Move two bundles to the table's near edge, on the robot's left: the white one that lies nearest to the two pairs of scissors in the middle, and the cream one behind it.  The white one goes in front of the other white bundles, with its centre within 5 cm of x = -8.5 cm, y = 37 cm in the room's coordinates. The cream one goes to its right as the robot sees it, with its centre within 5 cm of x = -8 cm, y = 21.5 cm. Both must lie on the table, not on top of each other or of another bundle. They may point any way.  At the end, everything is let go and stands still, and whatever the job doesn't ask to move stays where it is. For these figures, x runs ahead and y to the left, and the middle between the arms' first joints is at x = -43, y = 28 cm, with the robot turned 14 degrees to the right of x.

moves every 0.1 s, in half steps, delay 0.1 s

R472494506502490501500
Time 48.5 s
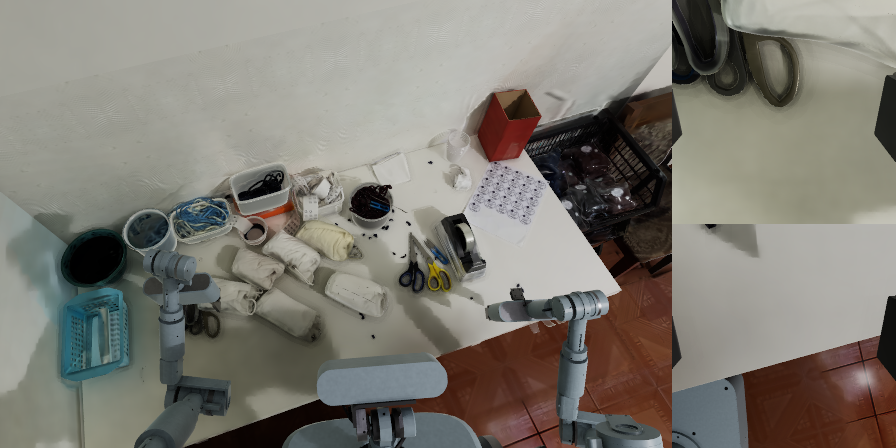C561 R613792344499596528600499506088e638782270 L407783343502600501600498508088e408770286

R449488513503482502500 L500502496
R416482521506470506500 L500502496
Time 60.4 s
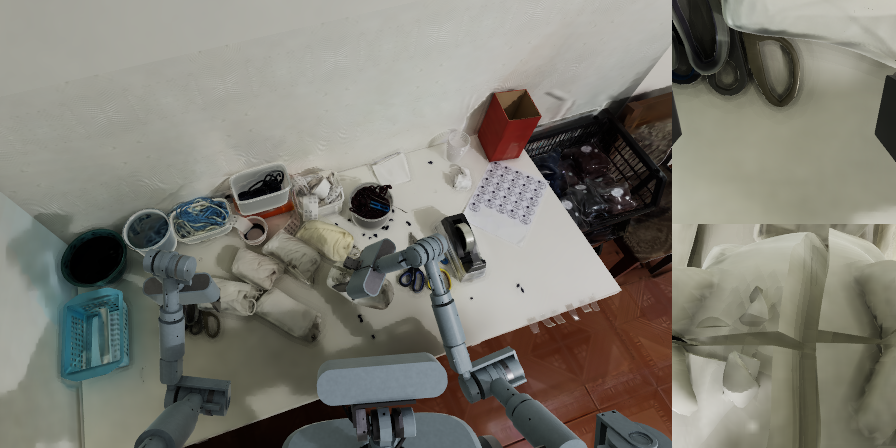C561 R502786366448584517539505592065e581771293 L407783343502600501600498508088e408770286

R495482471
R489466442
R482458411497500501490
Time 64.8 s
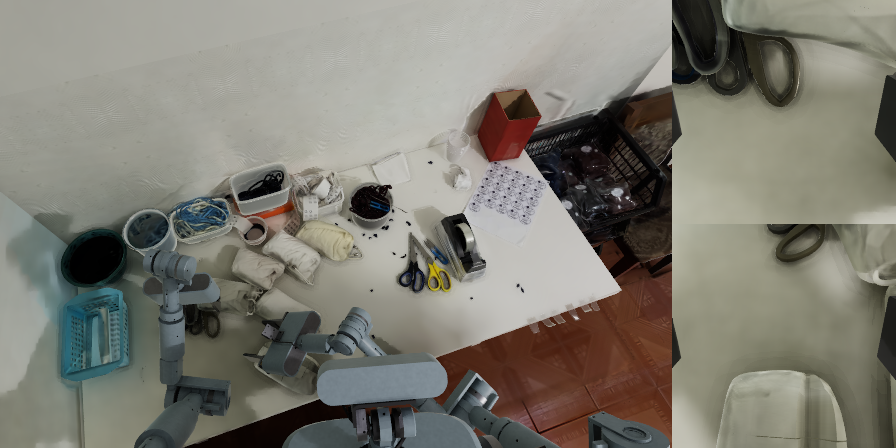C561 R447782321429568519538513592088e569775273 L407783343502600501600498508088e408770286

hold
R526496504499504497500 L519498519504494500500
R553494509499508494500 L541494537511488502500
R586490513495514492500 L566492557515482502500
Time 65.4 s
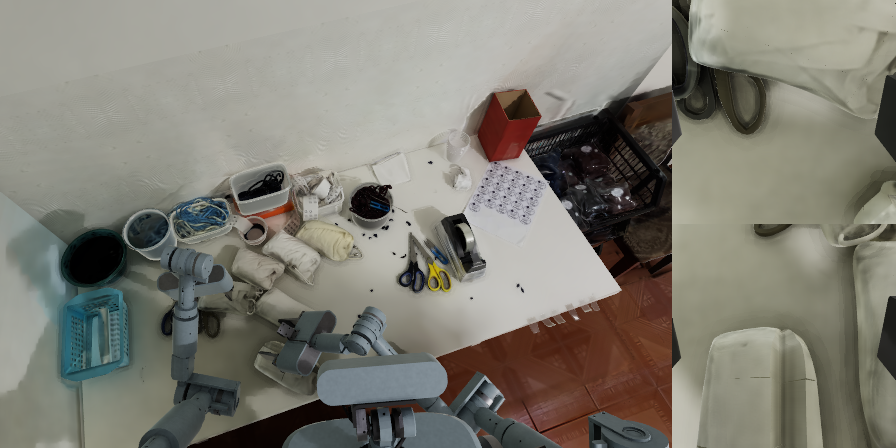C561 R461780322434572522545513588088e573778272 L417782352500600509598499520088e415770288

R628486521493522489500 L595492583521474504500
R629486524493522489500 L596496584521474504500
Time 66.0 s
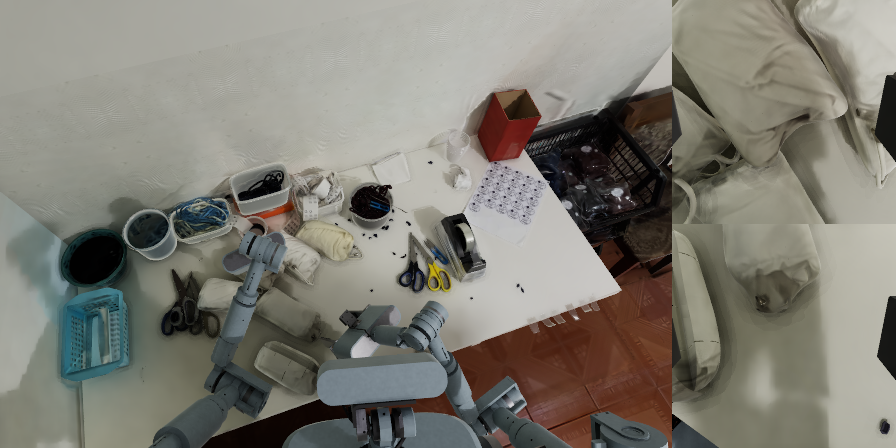C561 R502777328451582529566513574088e585781275 L446781380489594531587494548088e433765294

R633496521493522489500 L594506584518476504500
R632498523493522489500 L595508583518476504500e542454538
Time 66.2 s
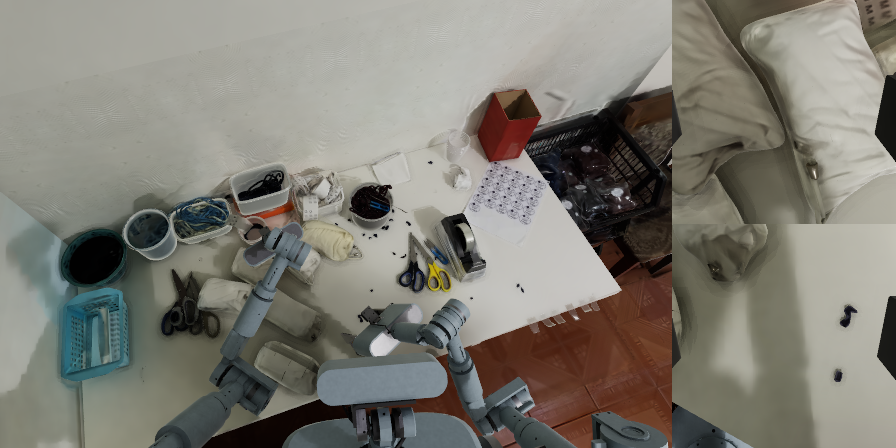C561 R516777330458585530573512568088e589782276 L456782389484591537582492556088e437761297

R630500522493522489500 L595510583518476504500e536444544
R631500520494524487500 L583512578517478506500
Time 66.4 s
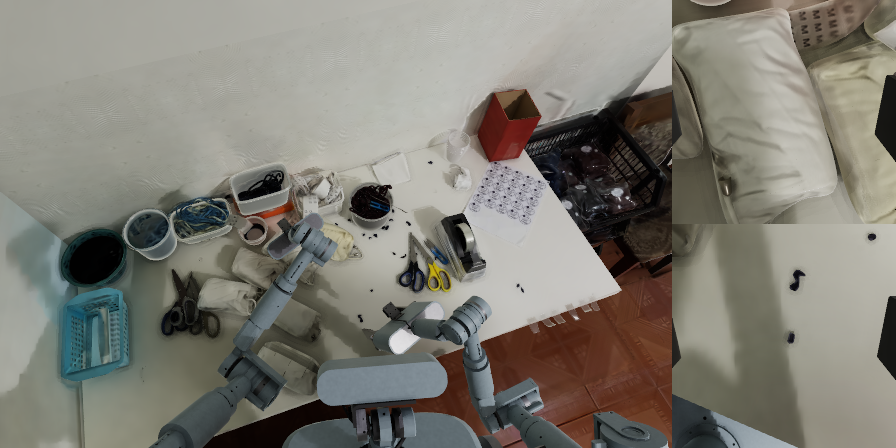C561 R530778332464588531578511561088e594782278 L466783398479588542577489563088e442756301

R633502521494524487500 L581510574517480506500
R633502521493522489500e548500511 L564508556512486503500
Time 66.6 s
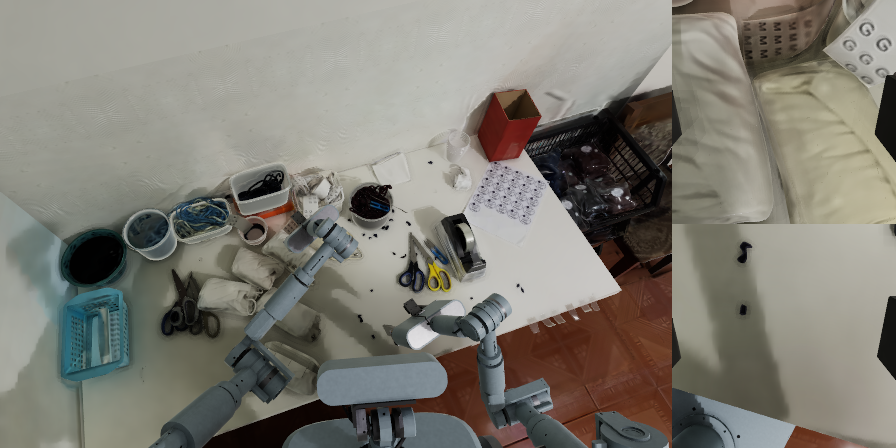C561 R541778334469590531582509556088e598782280 L472785404475586544573487568088e446752304

R633506521493522489500e550500510 L545504542508490503500
R625508519495522490500 L521500523505494503500
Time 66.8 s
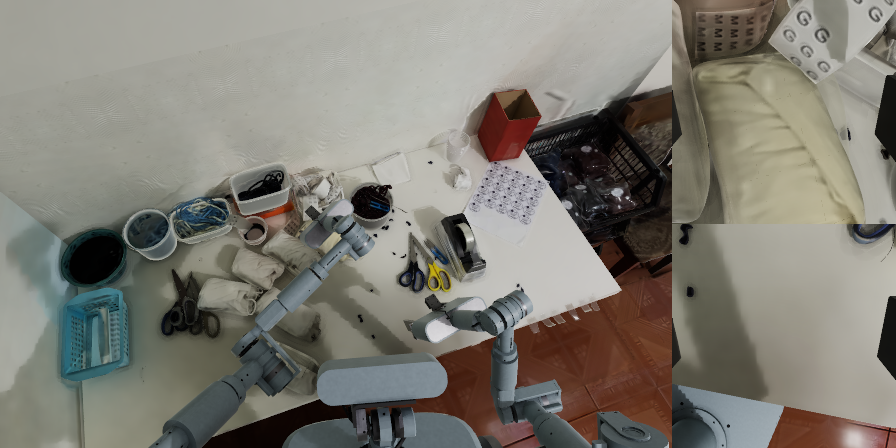C561 R558778337477592531588506547088e604782282 L482786411471583548568483571088e451743309

R620508519495520490500 L502494508
R598506514494516491500
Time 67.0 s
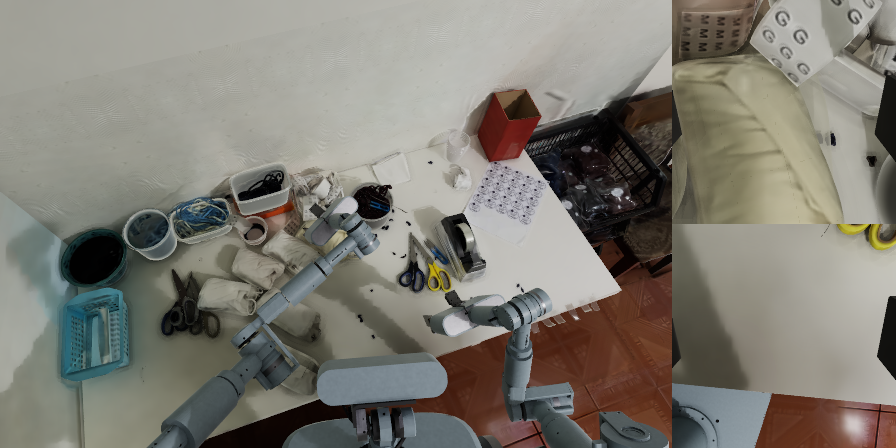C561 R571779339484594531592503539088e610782283 L483786413470582548567482572088e451739311

R575504512495512492500
R538502507498506496500 Le489494507
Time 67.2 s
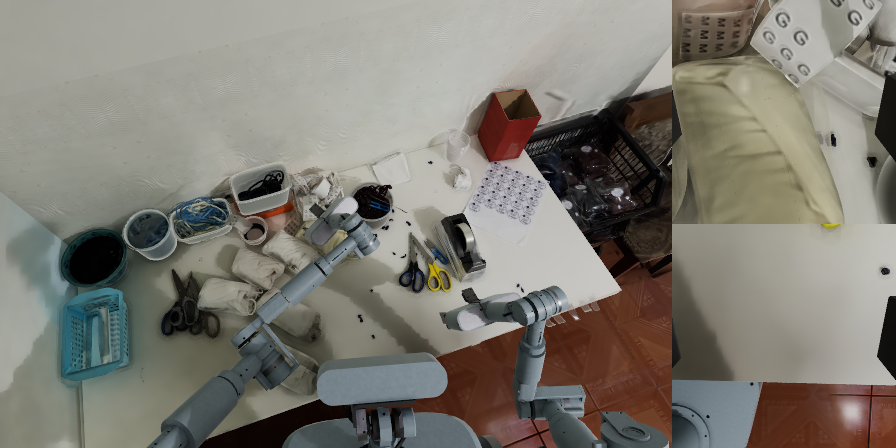C561 R581779340488595530594501534088e615781284 L483786413469582548567482572088e451739311

R511500502 Le490494508
hold
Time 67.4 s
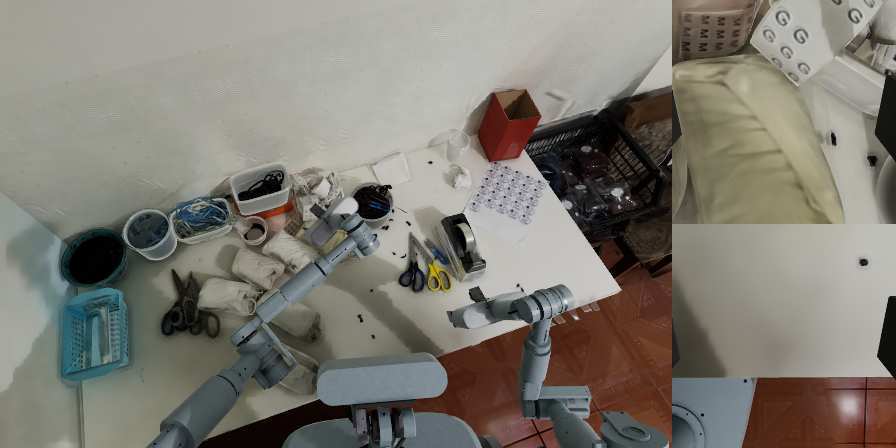C561 R584780341490595529595500532088e617781284 L483786413469582548567482572088e450739312

hold
hold
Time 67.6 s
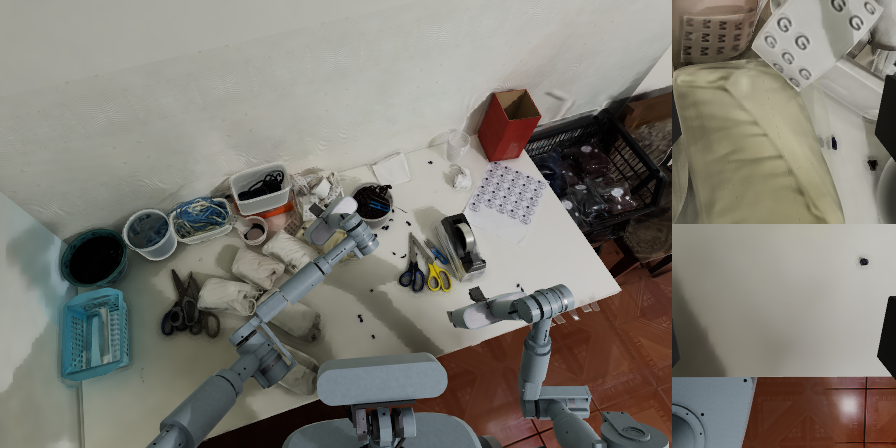C561 R584780341490595529595500532088e617781284 L483786414469582549567482572088e450739312

hold
hold
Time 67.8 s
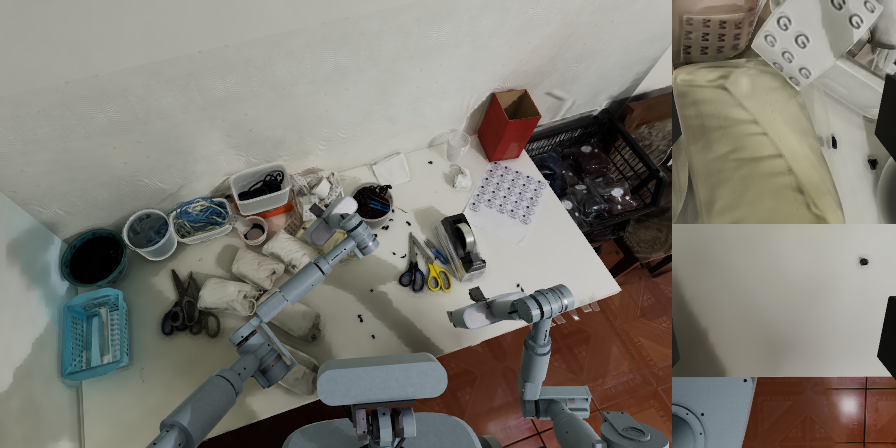C561 R584780341490595529595500532088e617781284 L483786414469582549567482572088e450739312

hold
hold
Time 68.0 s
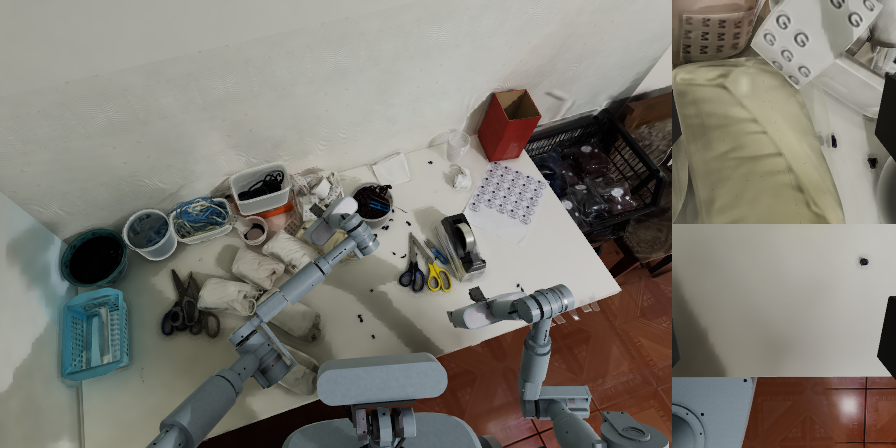C561 R584780341490595529595500532088e617781285 L483786414469582549567483572088e450739312

L500502500498500499460
L500504500498500499460
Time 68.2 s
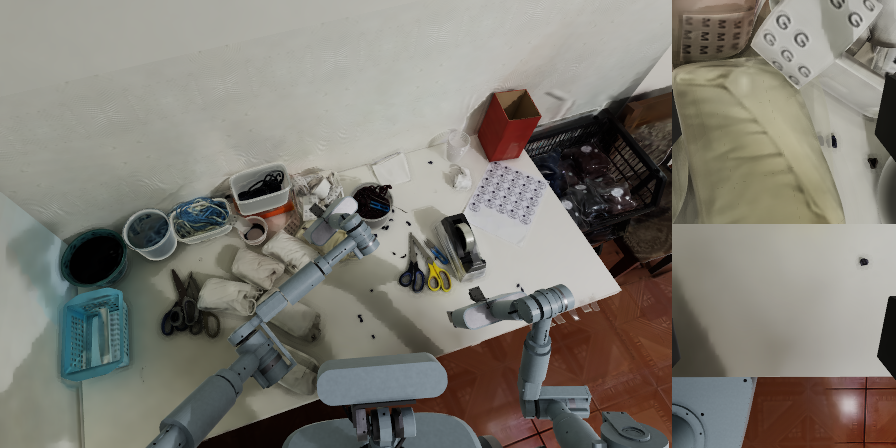C561 R584780341490595529595500532088e617781285 L483786414469582548567483572080e450739312

L500504500498500499460
L498506499497500501460
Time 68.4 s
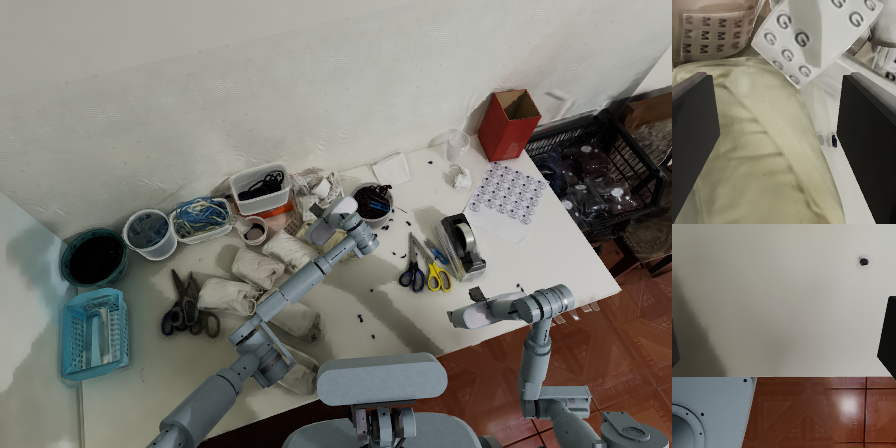C561 R584780341490595529595500532088e617781285 L483786413469582548567483572047e450738312

L498504499497500501460
L497504501498500499478
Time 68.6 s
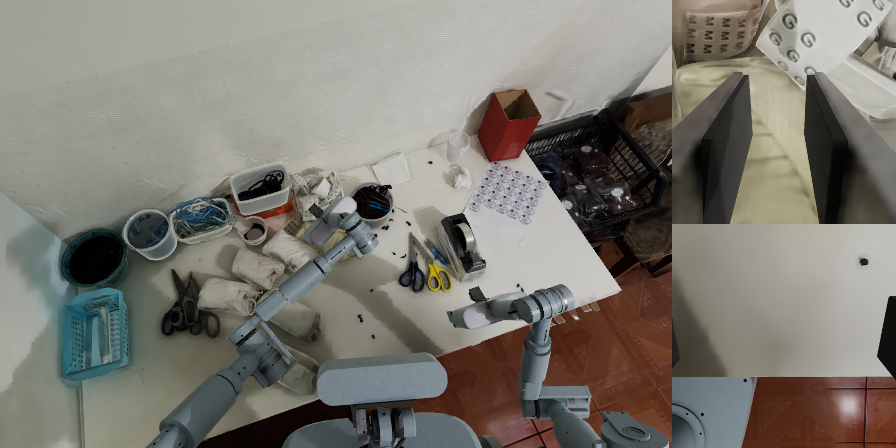C561 R584780341490595529595500532088e617781285 L482787413469582547567483573023e450738312

L497506501e490494508
L500504500e490492508
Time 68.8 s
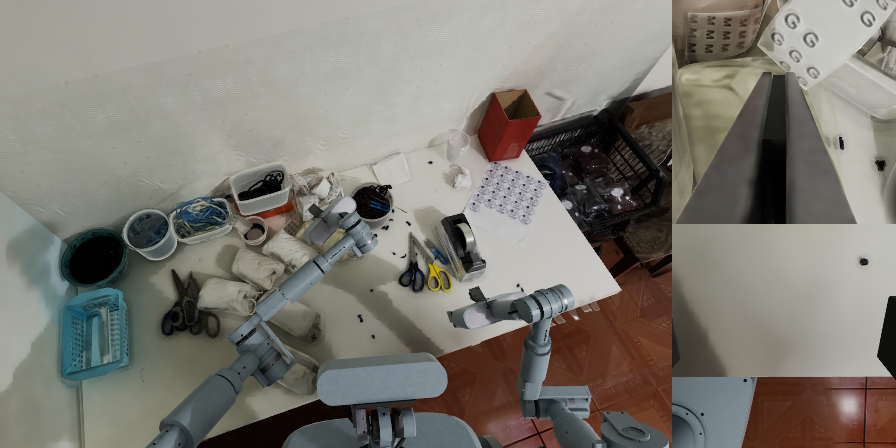C561 R584780341490595529595500532088e617781285 L482787413469583546567484573000e449738312

L497502501497500501500
L497504501
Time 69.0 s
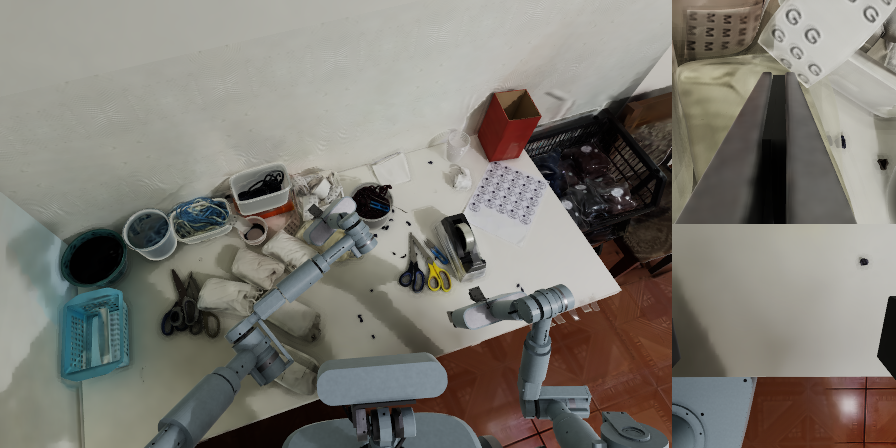C561 R584780341490595529595500532088e617781285 L482788413469583546567484573000e448737313

L500506500
L500506500
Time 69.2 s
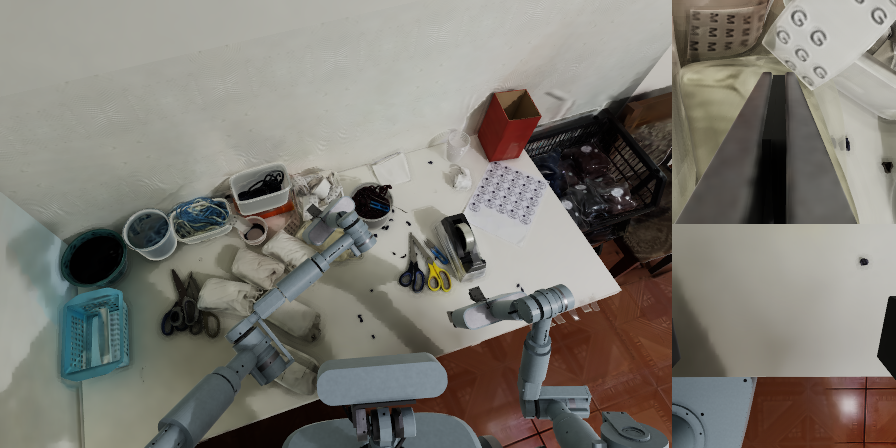C561 R584780341490595529595500532088e617781285 L481788413469584545566485573000e449737313

L498504499497500501500
L498504499
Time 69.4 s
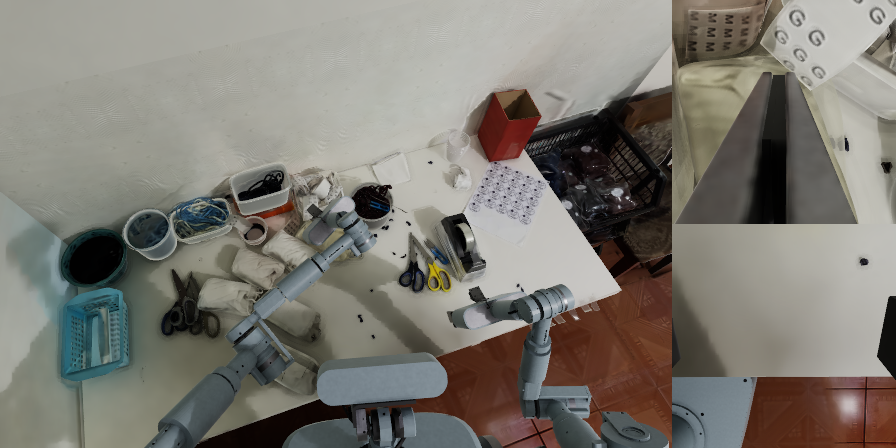C561 R584780341490595529595500532088e617781285 L481789413469584545566485573000e449737313

L500506500
L500504500498500499500
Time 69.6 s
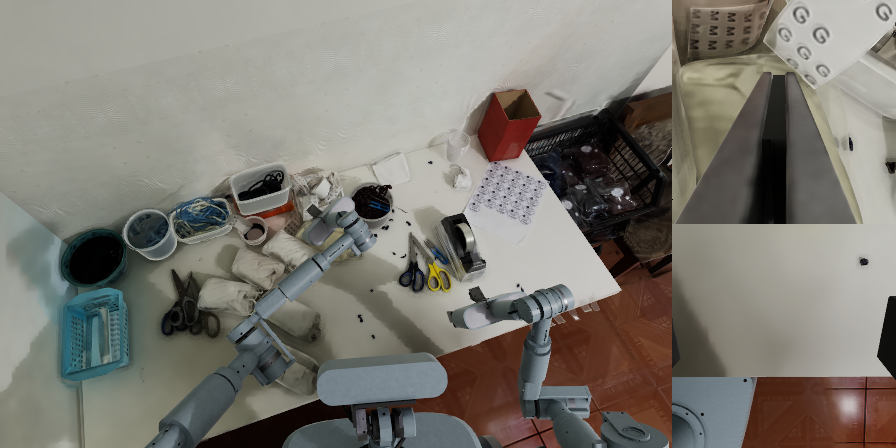C561 R584780341490595529595500532088e617781285 L481789413469584544566486573000e449737313

L498504499
L498506499496500500500
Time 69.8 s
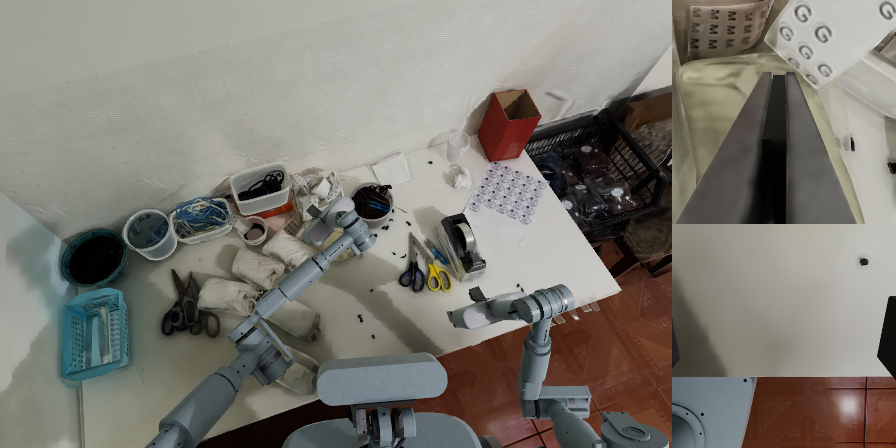C561 R584780341490595529595500532088e617781285 L481790413469584544566486574000e450737313

L497506501
L500506500
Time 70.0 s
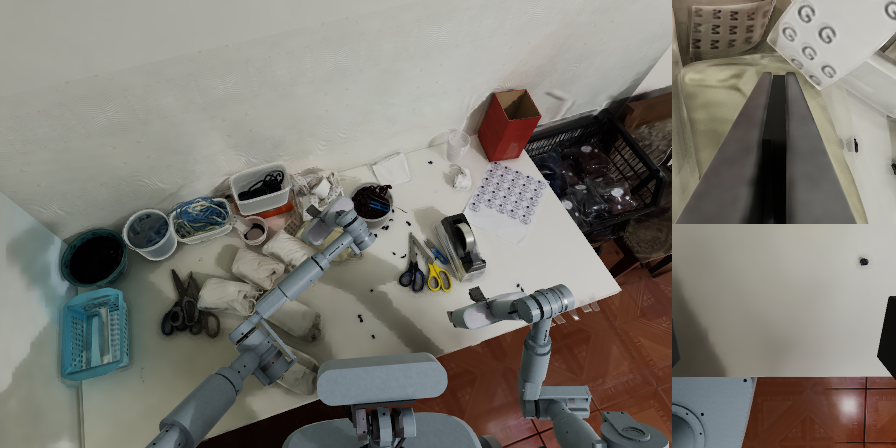C561 R584780341490595529595500532088e617781285 L480790413469585543566487574000e450737313

L498504499
L500504500498500499500
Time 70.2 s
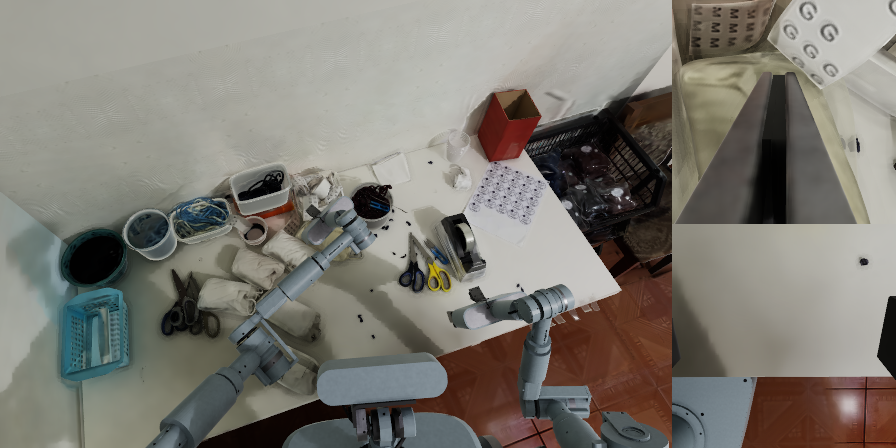C561 R584780341490595529595500532088e617781285 L480791413469585543566487574000e450737313

L500506500
L498506499496500500500
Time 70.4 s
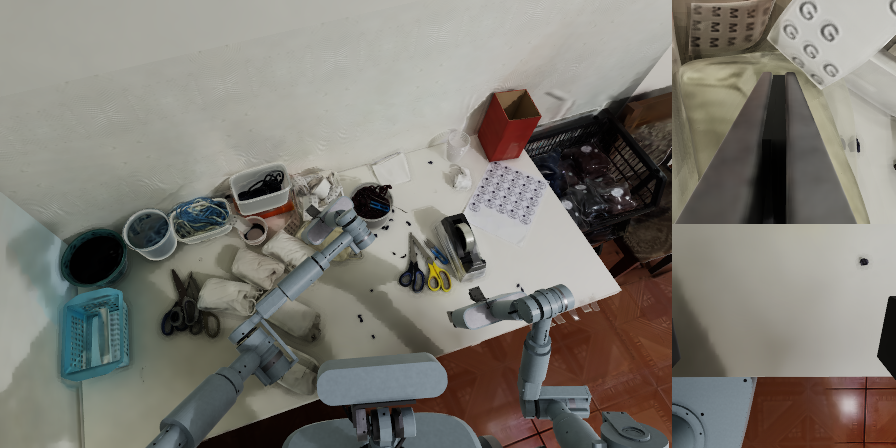C561 R584780341490595529595500532088e617781285 L480791413469585542566487574000e450737313

L498504499
L500504500
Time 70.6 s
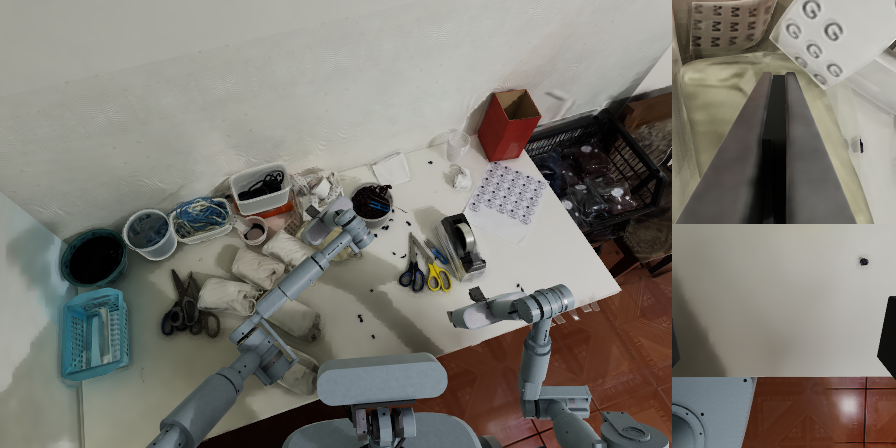C561 R584780341490595529595500532088e617781285 L480791413470586542566488574000e450737313

L502506501
L502506501
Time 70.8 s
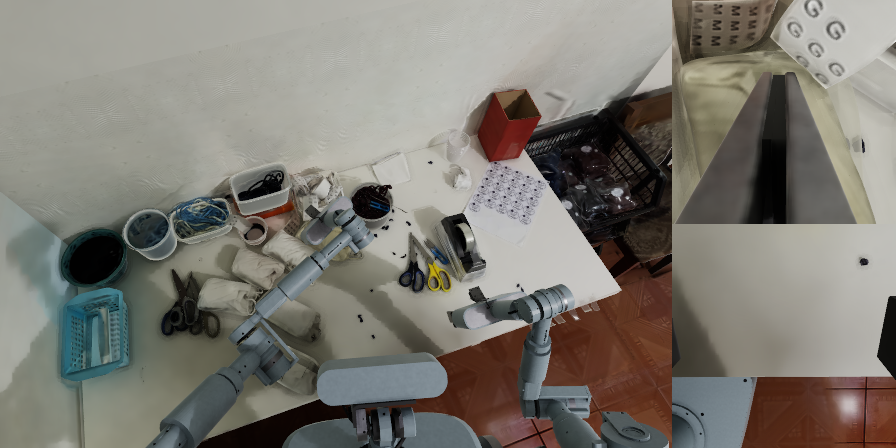C561 R584780341490595529595500532088e617781285 L480792413470586542567488574000e450737313

hold
L500504500
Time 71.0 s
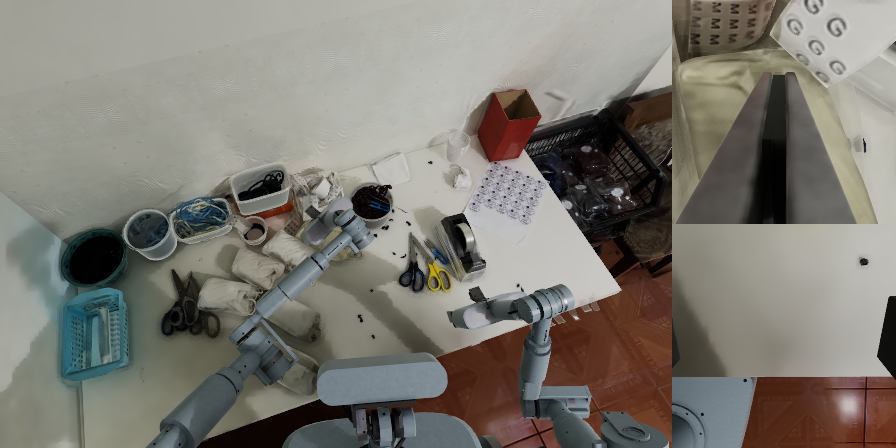C561 R584780341490595529595500532088e617781285 L480792413470586542567488574000e450737313

L500504500
L500506500
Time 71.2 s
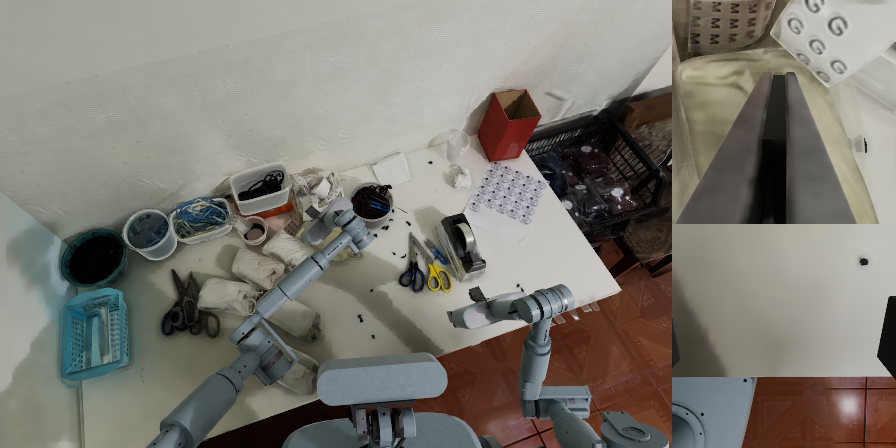C561 R584780341490595529595500532088e617781285 L480793413470586542567488574000e450737313

L500506500
hold
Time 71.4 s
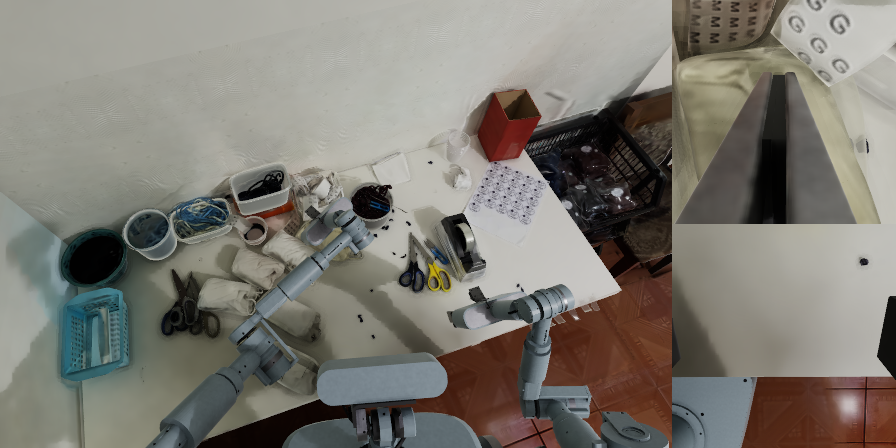C561 R584780341490595529595500532088e617781285 L480793413470586541567488574000e450737313

L502504501
L502504501
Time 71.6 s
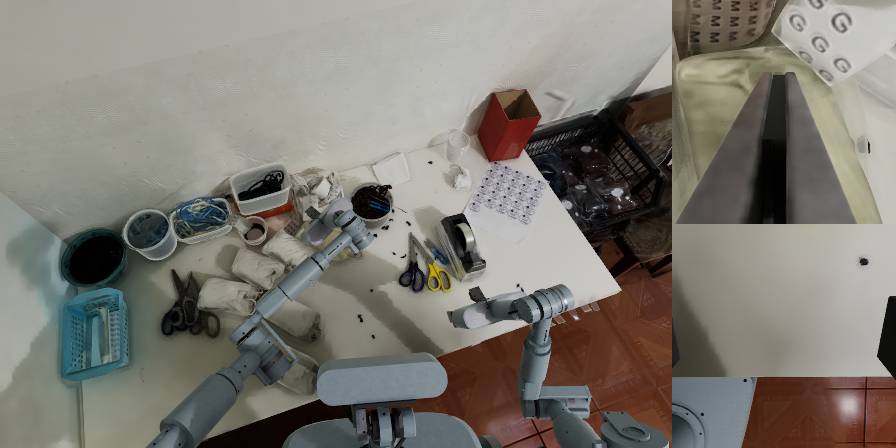C561 R584780341490595529595500532088e617781285 L480793413470586541567488574000e450737313

L500506500
L500506500
